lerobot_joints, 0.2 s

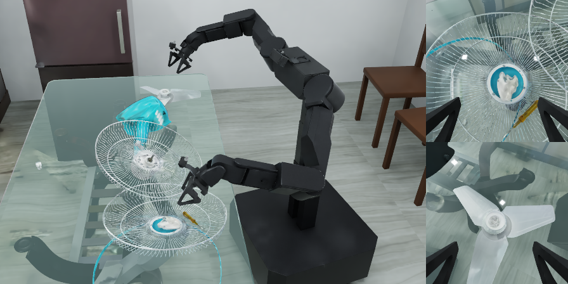R joints -58 96 77 -70 -86 37 25, 360 -638 173, 68 14 -72, 21 -98 1, 93. L joints 48 -43 -27 77 47 -16 -60, 605 343 177, 71 -19 -68, -40 -90 -17, 94. Camera 907 1487 1201, -28 -78 -56, -94 34 0
{"right_j1.pos": -57.6, "right_j2.pos": 95.7, "right_j3.pos": 76.7, "right_j4.pos": -69.6, "right_j5.pos": -86.4, "right_j6.pos": 37.1, "right_j7.pos": 25.3, "right_grip.pos": 93, "left_j1.pos": 47.6, "left_j2.pos": -42.8, "left_j3.pos": -27.5, "left_j4.pos": 77.4, "left_j5.pos": 47.3, "left_j6.pos": -15.6, "left_j7.pos": -60.5, "left_grip.pos": 94}

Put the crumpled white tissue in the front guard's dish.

{"right_j1.pos": -58.0, "right_j2.pos": 95.9, "right_j3.pos": 76.5, "right_j4.pos": -69.9, "right_j5.pos": -86.6, "right_j6.pos": 37.0, "right_j7.pos": 25.1, "right_grip.pos": 93, "left_j1.pos": 47.4, "left_j2.pos": -42.8, "left_j3.pos": -27.4, "left_j4.pos": 77.7, "left_j5.pos": 47.4, "left_j6.pos": -15.6, "left_j7.pos": -60.5, "left_grip.pos": 95}
